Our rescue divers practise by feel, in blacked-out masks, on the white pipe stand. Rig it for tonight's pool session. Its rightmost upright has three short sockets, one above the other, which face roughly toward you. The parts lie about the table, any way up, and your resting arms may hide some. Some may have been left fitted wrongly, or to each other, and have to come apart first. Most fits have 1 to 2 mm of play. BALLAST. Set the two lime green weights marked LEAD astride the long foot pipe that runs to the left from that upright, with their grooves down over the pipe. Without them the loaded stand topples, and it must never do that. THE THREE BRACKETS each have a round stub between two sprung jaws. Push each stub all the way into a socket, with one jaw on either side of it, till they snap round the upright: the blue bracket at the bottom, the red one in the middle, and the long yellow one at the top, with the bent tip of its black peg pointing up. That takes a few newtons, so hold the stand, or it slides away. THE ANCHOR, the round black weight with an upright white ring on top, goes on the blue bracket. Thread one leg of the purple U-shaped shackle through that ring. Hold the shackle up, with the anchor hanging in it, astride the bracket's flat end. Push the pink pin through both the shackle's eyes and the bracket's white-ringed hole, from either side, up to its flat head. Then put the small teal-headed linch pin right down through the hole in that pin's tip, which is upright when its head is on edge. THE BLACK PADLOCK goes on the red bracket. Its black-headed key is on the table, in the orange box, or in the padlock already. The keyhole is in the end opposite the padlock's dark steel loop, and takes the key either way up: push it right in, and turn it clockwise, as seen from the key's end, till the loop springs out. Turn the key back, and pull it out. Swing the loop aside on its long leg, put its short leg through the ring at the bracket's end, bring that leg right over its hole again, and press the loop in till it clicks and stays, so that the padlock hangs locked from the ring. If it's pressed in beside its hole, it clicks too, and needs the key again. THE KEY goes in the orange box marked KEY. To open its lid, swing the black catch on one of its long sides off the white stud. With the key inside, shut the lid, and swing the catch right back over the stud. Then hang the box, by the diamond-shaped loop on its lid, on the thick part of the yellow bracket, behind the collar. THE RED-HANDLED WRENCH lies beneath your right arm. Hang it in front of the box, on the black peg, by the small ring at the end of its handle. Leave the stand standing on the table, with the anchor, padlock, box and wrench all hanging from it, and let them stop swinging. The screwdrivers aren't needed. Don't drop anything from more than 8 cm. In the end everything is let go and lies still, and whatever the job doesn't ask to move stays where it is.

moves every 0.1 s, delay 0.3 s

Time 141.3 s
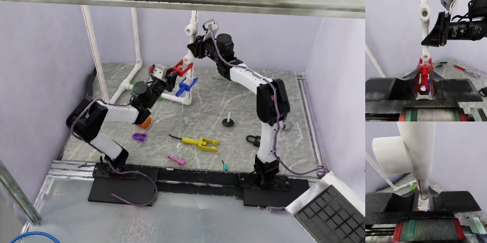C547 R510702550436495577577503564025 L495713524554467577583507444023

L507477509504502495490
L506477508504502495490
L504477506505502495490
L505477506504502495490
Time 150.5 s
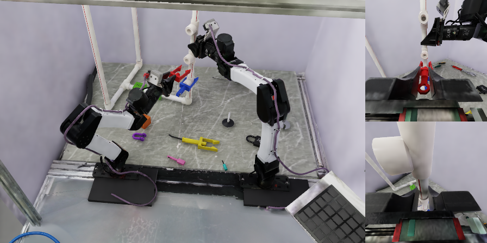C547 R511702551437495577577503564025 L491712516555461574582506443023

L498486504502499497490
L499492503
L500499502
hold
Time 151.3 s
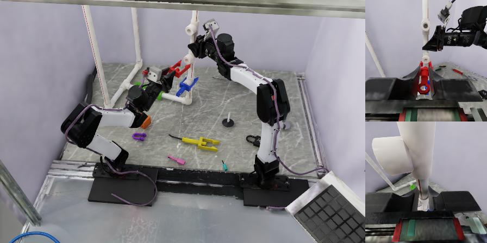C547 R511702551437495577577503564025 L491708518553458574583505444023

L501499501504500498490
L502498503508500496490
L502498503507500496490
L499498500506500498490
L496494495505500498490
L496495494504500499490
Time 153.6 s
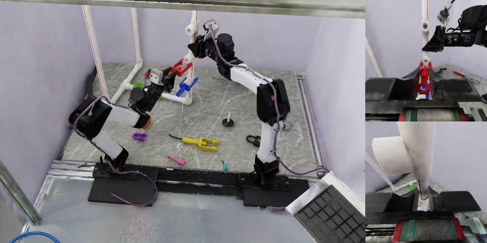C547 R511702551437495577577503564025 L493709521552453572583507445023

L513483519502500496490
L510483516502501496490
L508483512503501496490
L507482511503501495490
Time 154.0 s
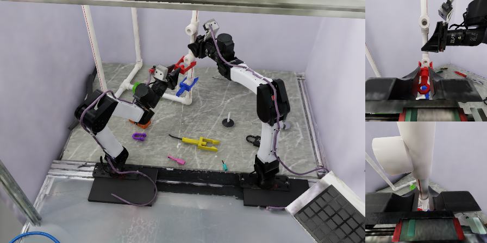C547 R511702551437495577577503564025 L497709526552455573583507445023

L508483511503501495490
L507482511503501495490
L506482510503501495490
L506481509503501495490
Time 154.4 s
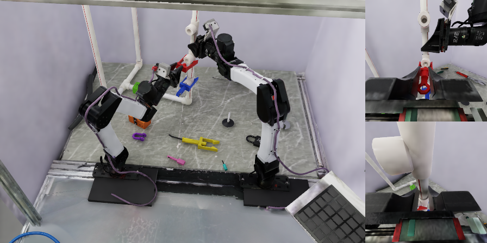C547 R511702551437495577577503564025 L499710529552456573583508445023

L505482507503501495490
L504482507503501495490
L503483506503501495490
L503484505503501495490
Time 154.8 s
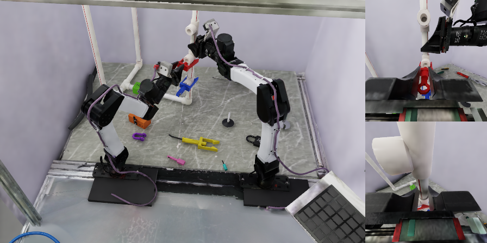C547 R511702551437495577577503564025 L500709531552455573583508445023

L503484505503501495490
L503484506503501495490
L503484505502501495490
L502485505502501496490
L502487504502501496490
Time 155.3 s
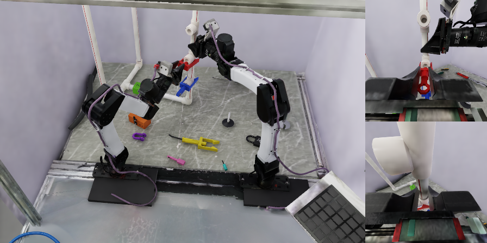C547 R511702551436495577577503564025 L501709531552454572583508445023

L502488504501501496490
L502489504501500496490
L502490504501500497490
L502492504
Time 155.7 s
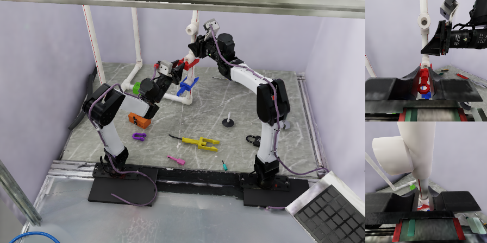C547 R511702551436495577577503564025 L501708531552453572583507445023

L502496504
L502500504
L502504503
L501507503
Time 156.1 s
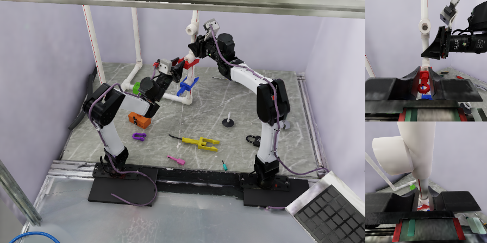C547 R511702551436495577577503564025 L501704531551450570583507445023

L501509503497500502490
L501509502497500502490
L501509502497500502490
L501509502497500502490
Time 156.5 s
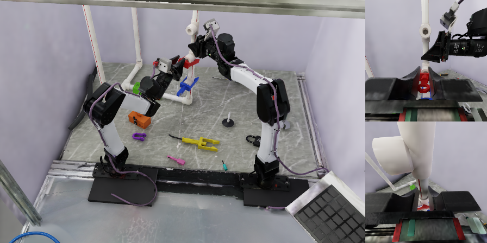C547 R511702551436495577577503564025 L501703531550448570583506445023

L501509502497500502490
L500509501499500501490
L499510499501500500490
L499511497502500499490
L499512495503500499490
L499513494503500499490
L498514494503500499490
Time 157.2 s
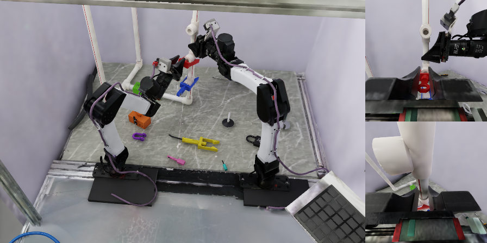C547 R511702551437495577577503564025 L501702531549446569583505444023

L498512494500500502490
L499512495
L499512495
L499512495
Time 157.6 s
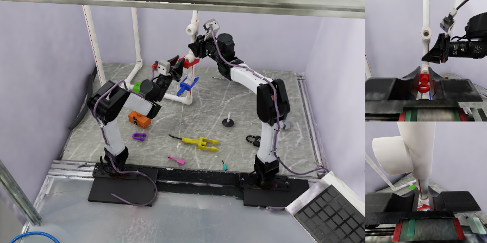C547 R511702551437495577577503563025 L500702531547442567583504445023

L499512495
L499512495
L500509496
L500503496
L500498497
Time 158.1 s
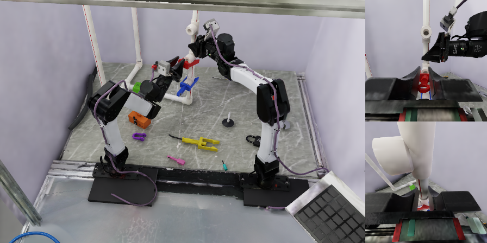C547 R511702551437495577577503563025 L500705531548444567583504444023

L500498497
L500497498
L500496498
L499496498
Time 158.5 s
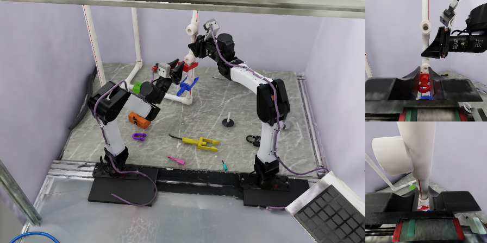C547 R511702551437495577577503563025 L500707530549445568583505444023

L499496498
L499496499
L499496499
L499496499
L500496499
L496496493
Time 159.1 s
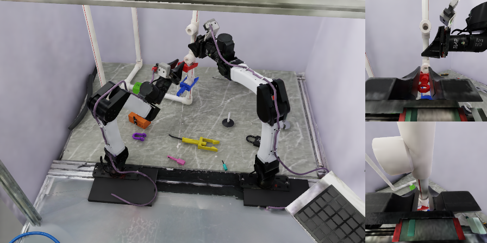C547 R511702551437495577577503563025 L500707530549446568583506445023

L492497488
L488497483
L486496482
L487496482
L488497483
L488499484
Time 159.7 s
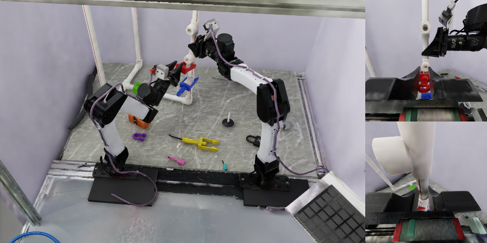C547 R511702551437495577577503563025 L497706526549446568583506445023

L488500484
L487501484
L488501484
L491501491
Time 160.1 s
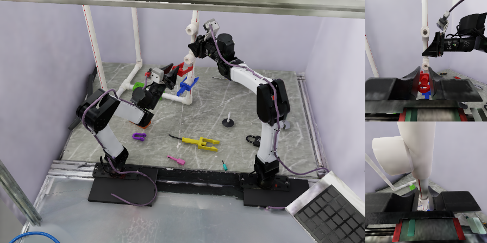C547 R511702551437495577577503563025 L493705520550445567583507444023

L492501492
L493503494
L493505493
L495502495
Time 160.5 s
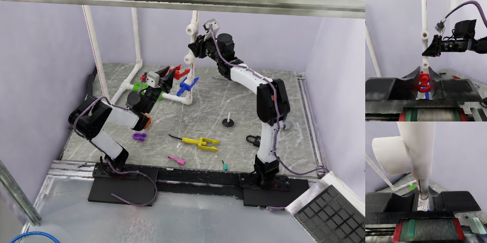C547 R511702551437495577577503563025 L490704515550444566582507444023

L495502496
L495503497
L495504496
L494502495
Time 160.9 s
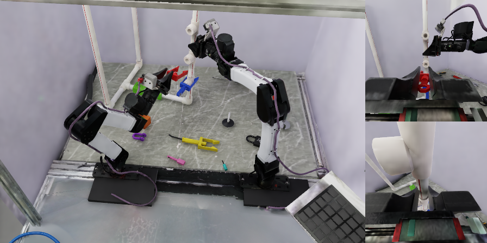C547 R511702551437495577577503563025 L488704513549444566583506444023

L495502495
L497502498
L499503501
L500504503
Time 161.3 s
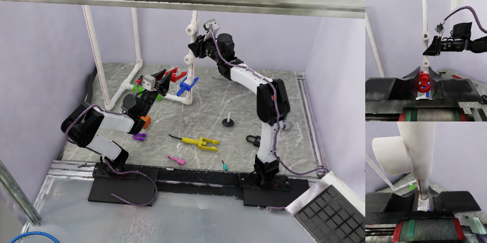C547 R511702551437495577577503563025 L487704511549444566583506444023

L500504503
L500503502
L500503502
L500503502
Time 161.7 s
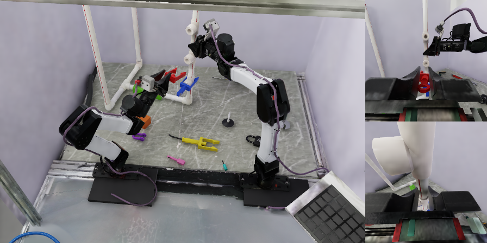C547 R511702551437495577577503563025 L486704510549444567583506444023

L501503502
L501502501
hold
L499497499
